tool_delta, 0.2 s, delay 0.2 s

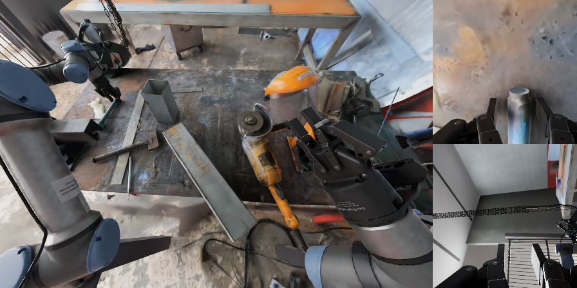R 143 213 167, -48 -22 85, -21 97 14, 30. L -636 640 683, 0 100 -1, 99 0 -11, 44. Camera 655, -3 87 50, 100 3 0

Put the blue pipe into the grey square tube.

R500500500500500500501 L500501500500500500460
